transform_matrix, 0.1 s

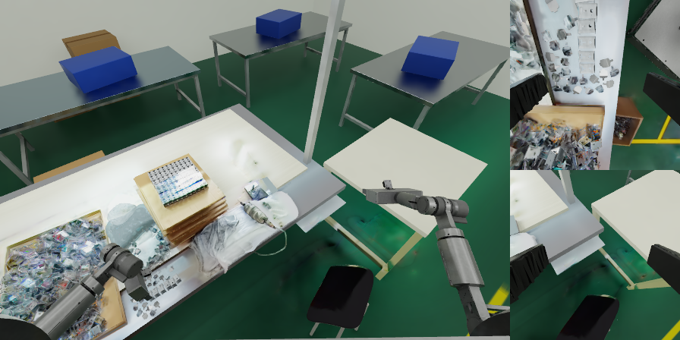R 704 -509 346, 73 0 -68, 1 -100 1, 96. L 396 451 156, 0 0 -100, -82 -58 0, 95. Base. Camera 62 1 1160, 69 0 -72, -1 -100 -1
right matrix: 0.681 0.006 0.732 0.704 0.009 -1.000 -0.001 -0.509 0.732 0.007 -0.681 0.346; gripper: 0.096
left matrix: 0.577 -0.817 -0.001 0.396 -0.817 -0.577 -0.002 0.451 0.001 0.002 -1.000 0.156; gripper: 0.095
base: 0.000 0.000 0.000

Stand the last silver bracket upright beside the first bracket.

done
